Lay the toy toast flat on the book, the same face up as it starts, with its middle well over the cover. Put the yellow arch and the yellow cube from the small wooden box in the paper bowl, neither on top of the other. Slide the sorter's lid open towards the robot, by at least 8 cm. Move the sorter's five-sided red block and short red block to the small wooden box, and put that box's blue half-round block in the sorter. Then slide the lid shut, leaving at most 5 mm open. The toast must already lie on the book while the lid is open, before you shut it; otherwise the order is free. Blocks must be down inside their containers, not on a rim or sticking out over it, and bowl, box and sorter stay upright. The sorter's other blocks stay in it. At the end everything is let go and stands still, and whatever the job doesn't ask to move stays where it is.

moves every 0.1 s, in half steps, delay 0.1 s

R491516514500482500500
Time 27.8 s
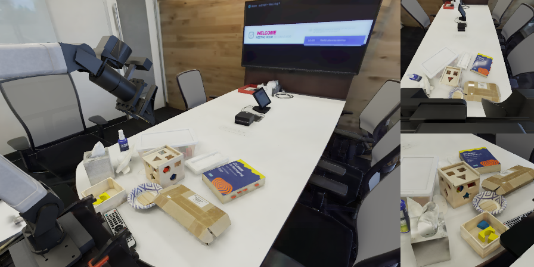C527 R458560390543568559580501440074

R482534526499464502500
R473572533493438502500
R465614533482418505500
R465648525471408506500
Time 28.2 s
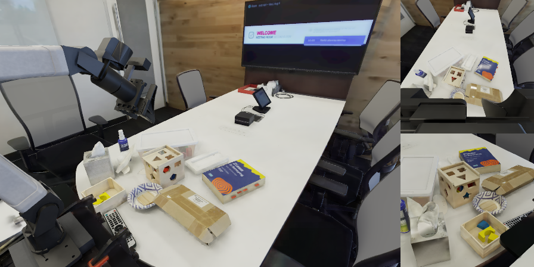C527 R456562394534567566589500455074

R464660520467404504500
R464656514466402500500
R465650510468400496500
R473644513469394490500
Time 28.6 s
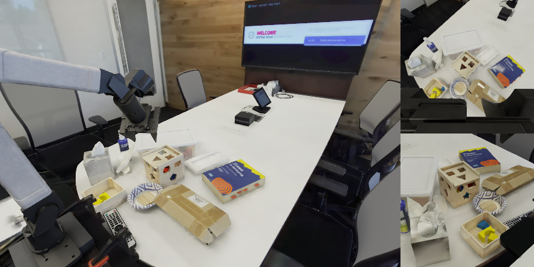C527 R452585398503579561600499497074

R475640513468390488500
R480644523472392483500
R489644534479396479500
R486656531486420483500
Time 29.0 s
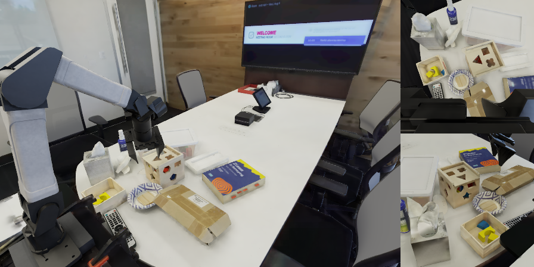C527 R449607402480588543589498546074

R486668525492442487500
R480640504493466496500
R472614483489482503500
R477568478491490503500
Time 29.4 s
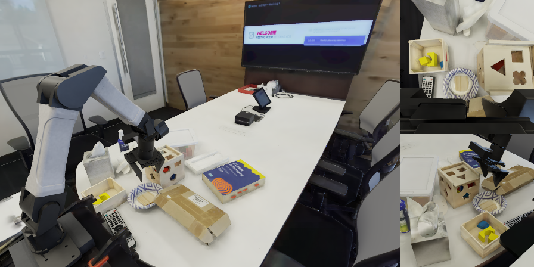C527 R447628406473591532573498568074

R486538485493494502500
R490524486495496503500
R488522484493496502500
R487522481493496502500
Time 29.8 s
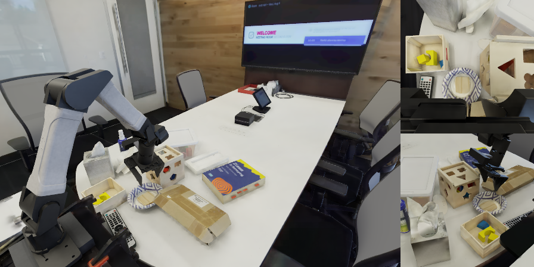C527 R445634405472591530571499570074

R487522481492496504500
R488522479492496504500
R489518482492498504500
R492510487
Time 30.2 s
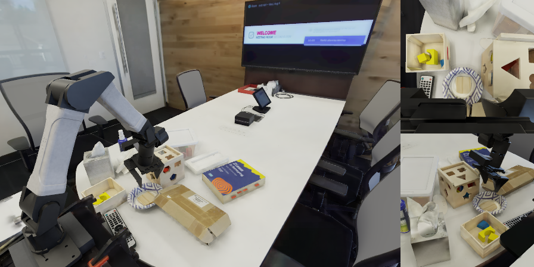C527 R445635405471591529570500571074

R495502494
R497498497
R499498497
R499498496
hold
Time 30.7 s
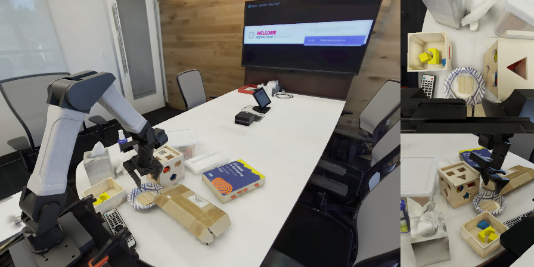C527 R444637403470592527570502571074

hold
hold
hold
hold
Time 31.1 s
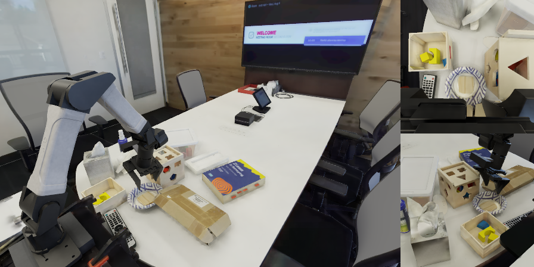C527 R444637403470592526570503571074

hold
R505508510506500495500
R509518519511502493500
R504544520513502493500
R498564520513502493500
R490576513508502496500
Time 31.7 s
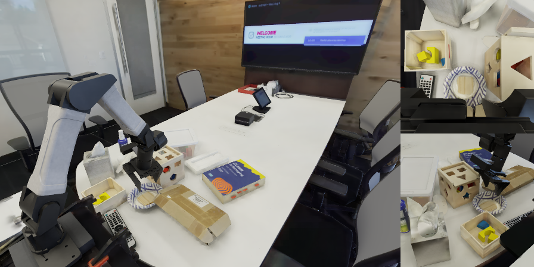C527 R444640403471591528570500572074

R483576507503502499500
R494556525
R504538541507504498500
R511526545508504496500
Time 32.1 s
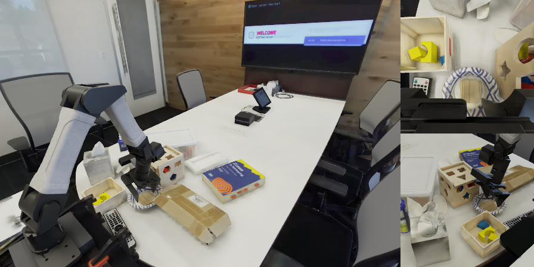C527 R440652401470592525569503572074

R516522549510504495500
R513522540509504497500
R509524526507504498500
R501524511502504501500
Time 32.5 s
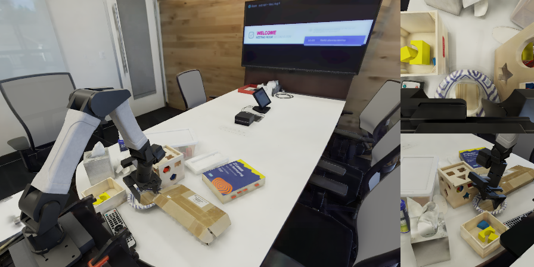C527 R440656404470592527569501572074

R499520504499504502500
R500512506
R501508509
R501506511
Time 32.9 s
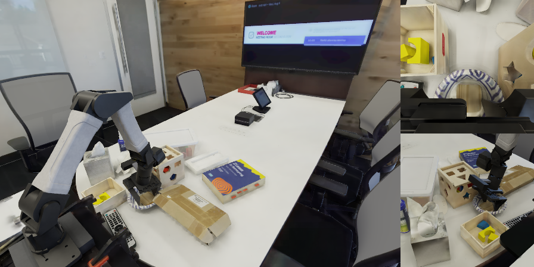C527 R440658403470592525569503572074

R501506511
R503506511
R501506511
R501506511
R501504509
R501504509
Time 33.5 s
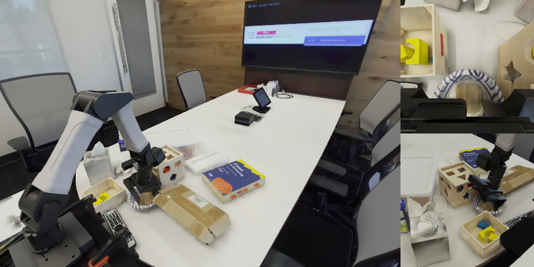C527 R440658403470592526570503571074

R502504507
R502504507
R502504507
R502504507
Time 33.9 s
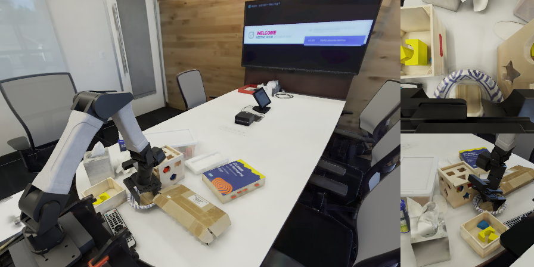C527 R440658403470592526571503570074

R502504507
R502504507
R502504507
R502504507
R500504506
R500504506
R502506507505498497495
R502510507505496497495
R500512506
R496514501
R496512501
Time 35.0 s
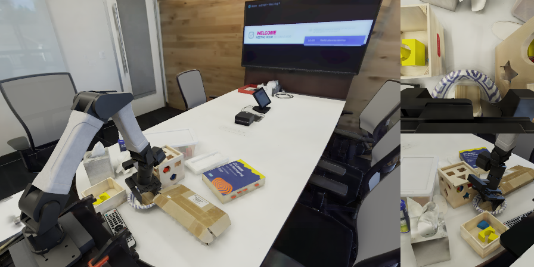C527 R440658404471592527571502570066

R496512501502496501500
R496512501502496501470
R496512501502496501470
R494512498499496502477
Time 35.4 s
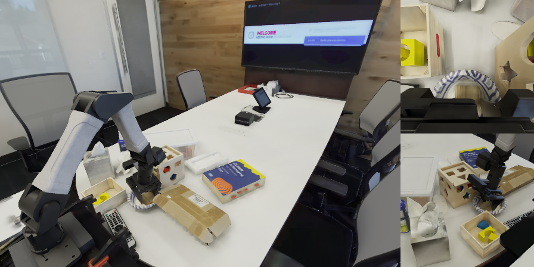C527 R441658404471592527571502570060

R496512499499496502478
R494512498501496503478
R494512498
R494512498
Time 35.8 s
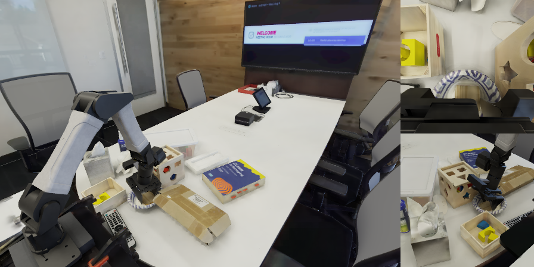C527 R441658404471592527571502570060

R494506498
R496500499
R493484496
R494468494499496502490
R488442486494496505490
R482414476492496506490
R480376469489496509490
R479350466487498508490
R482342469489498507490
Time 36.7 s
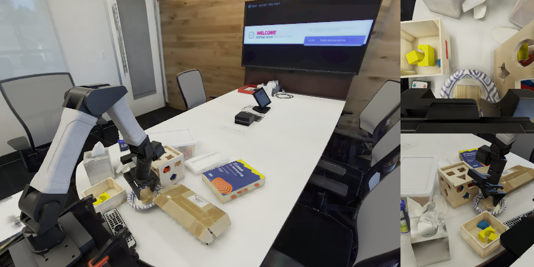C527 R439649402469592523571506570060

R483342474491498508490
R507344490499508504490
R528346505508516500490
R584382512520544496490
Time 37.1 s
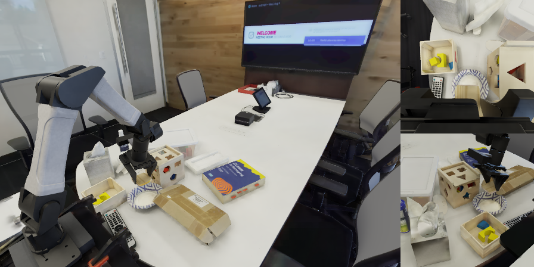C527 R440628403469592523571506570060

R635418511527568494490
R670468492525588495490
R680498487522596496490
R674516492519598500490
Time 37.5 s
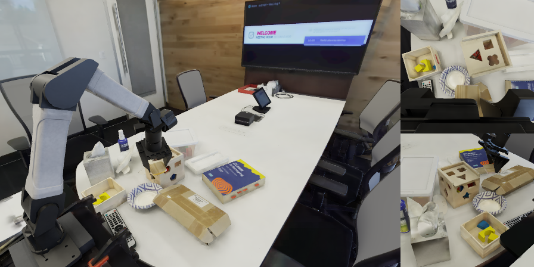C527 R460618404483590541591498542060

R669528494514600502490
R665526503511600504490
R663520513510600501490
R653514533506596500490
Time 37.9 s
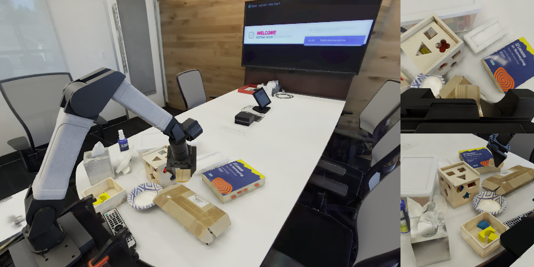C527 R486626402504588548600499493060

R642512549504592499490
R629512563504584499490
R621512569506576502490
R586520552506552502490
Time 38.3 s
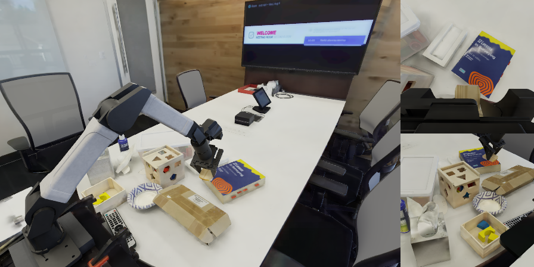C527 R507631410524586545590498456060

R551530539505530504490
R509526511500514506490
R494516498496506507490
R492500491496504505490
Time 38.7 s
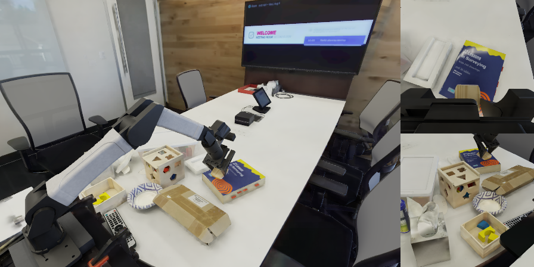C527 R520637420534583544579500438060

R498486493
R500484494
R500484492
R500484494
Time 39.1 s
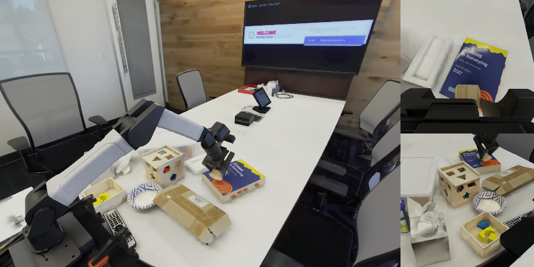C527 R519638419533584543578501437060

R502484494
R503482497
R506480500
R508480502
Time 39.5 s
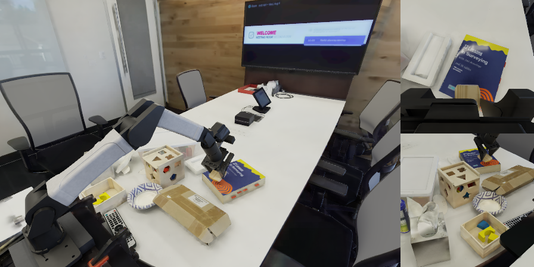C527 R518639418532585541578501437060

R507480504
R507482504
R505484504
R505484504
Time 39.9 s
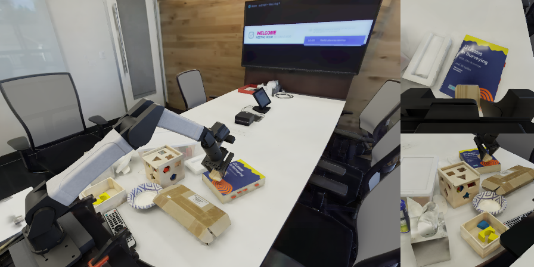C527 R519638418532585541578501437060

R503488503
R501494503
hold
R498506499
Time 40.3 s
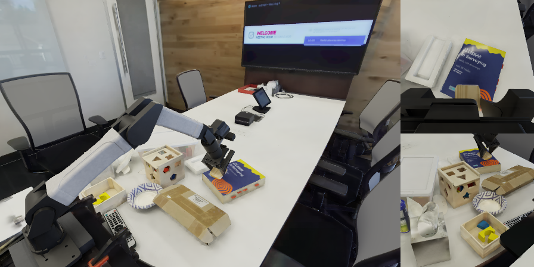C527 R519636419534584542578501437060

R498506499
R503516499497500503490
R504524499494502506490
R517536512494502505490
R524564518494502505490
R511600505493502508490
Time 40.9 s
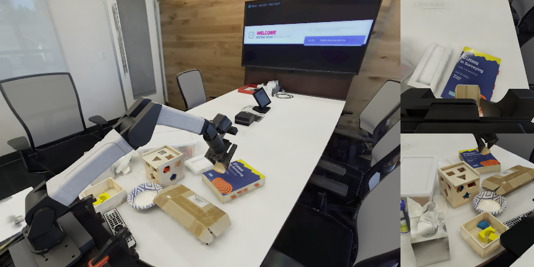C527 R523630422536582544578499437060

R494622492490502513490
R482620484489502515490
R485602489493500510490
R485580489493500510490
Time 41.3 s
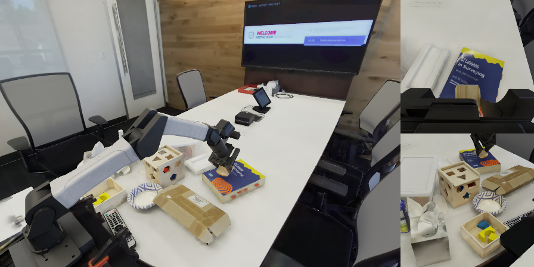C527 R527638425537582544578499437060

R485568489493500508490
R485564489493500508490
R483564486493500508490
R483564486493500508516
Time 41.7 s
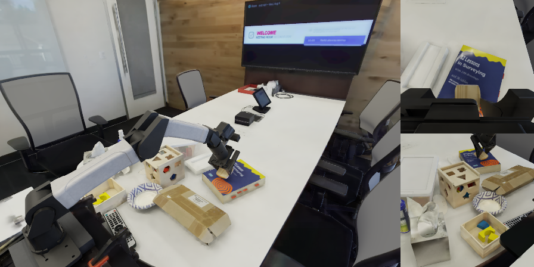C527 R527640425537582544578499437060

R483564486493500508516
R481564486493500508515
R483564486493500508500
R483560486493500508500
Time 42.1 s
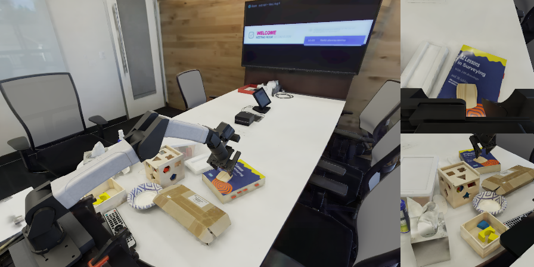C527 R527641425537582544578499437075

R485548487493500508500
R492524493
hold
hold
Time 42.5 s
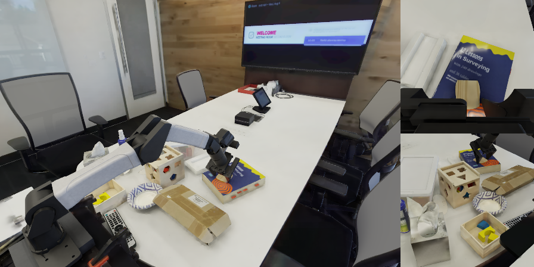C527 R525648423534584542578500437074

hold
hold
hold
hold
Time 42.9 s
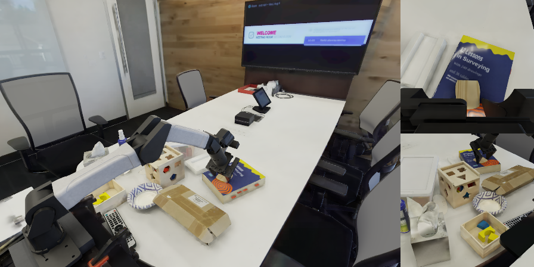C527 R525648423534584541578500437074

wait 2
R498494499
R498488499
R496462499
R495434496
R453416469487504508500
R414400442474506515500
R380382421465508518500
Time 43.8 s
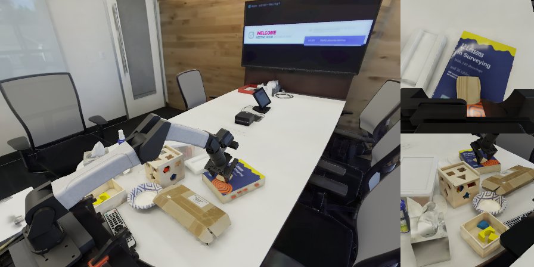C527 R521647419530588537577501436074

R372370427466508515500
R368374440470506508500
R364388445473508506500
R360408452477508505500
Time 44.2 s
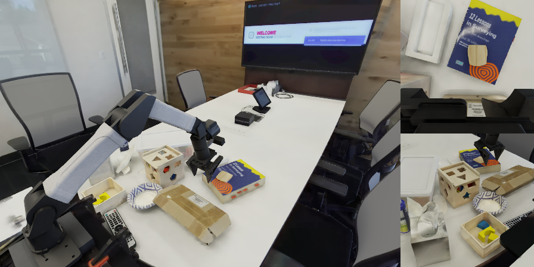C527 R499634407519597518576498435074

R360422458480510504500
R357438468485510502500
R357446476490510499500
R356460493497510497500
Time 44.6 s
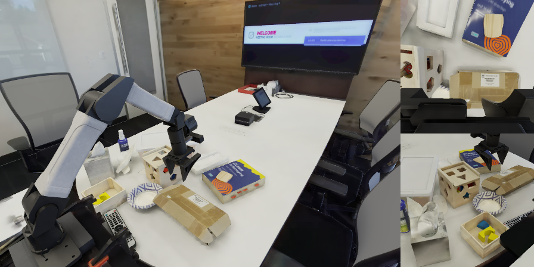C527 R477627401513599506576494435074

R358470506502510494500
R358486518507512492500
R358498527511512491500
R356506531513512492500
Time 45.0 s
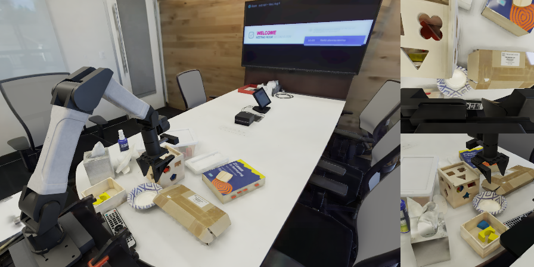C527 R447627398510599497576490436074

R356510532515514492500
R357512535517514493500
R355514536516514495500
R357520541518512497500
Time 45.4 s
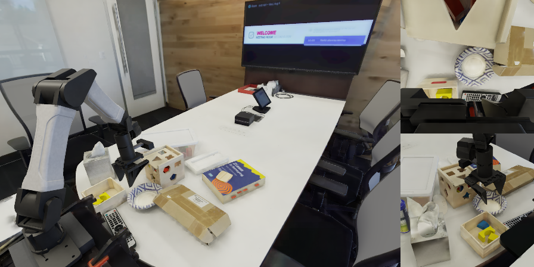C527 R421633399511599494576488437074

R360530546520510498500
R407548523511508499500
R453558502503508499500
R491536503504508499500
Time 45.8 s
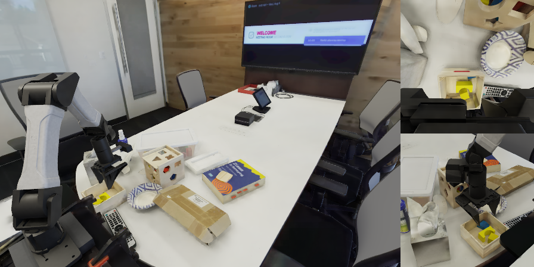C527 R400639402512599496577488438074

R506514508507508498500
R506496514511506499500
R506492514511504499500
R507492513509504499500
